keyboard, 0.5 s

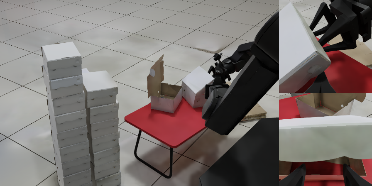R 320 788 1509, -84 47 -28, -31 1 95, 50. L 333 783 1423, 7 33 94, 100 0 -7, 0. Camera 871, -1 49 87, 100 1 0

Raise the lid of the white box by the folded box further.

L> a15 r39 s5
